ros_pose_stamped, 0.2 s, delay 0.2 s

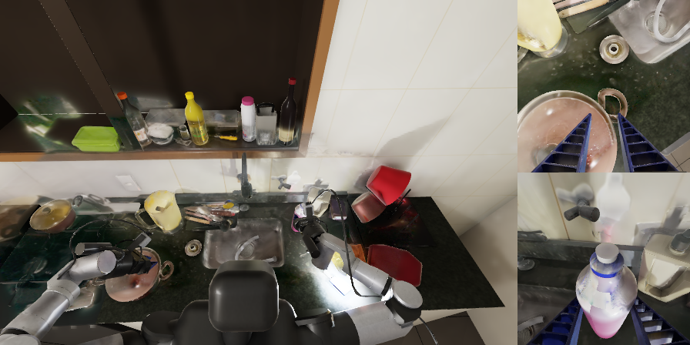R 508 -275 164, 89 14 -43, 15 -99 0, 53. L 290 376 182, 42 -27 -87, -54 -84 0, 35. Camera -62 -55 1107, 67 -2 -75, -2 -100 0
right_pose: {position: {x: 0.5084, y: -0.2750, z: 0.1638}, orientation: {x: -0.843, y: -0.063, z: -0.533, w: 0.042}}
right_gripper: {position: 0.0532}
left_pose: {position: {x: 0.2897, y: 0.3761, z: 0.1817}, orientation: {x: 0.927, y: -0.271, z: 0.249, w: 0.071}}
left_gripper: {position: 0.0350}

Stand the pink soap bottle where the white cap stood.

right_pose: {position: {x: 0.4558, y: -0.2720, z: 0.1545}, orientation: {x: -0.833, y: -0.143, z: -0.527, w: 0.090}}
right_gripper: {position: 0.0420}
left_pose: {position: {x: 0.2898, y: 0.3760, z: 0.1816}, orientation: {x: 0.927, y: -0.271, z: 0.249, w: 0.071}}
left_gripper: {position: 0.0361}
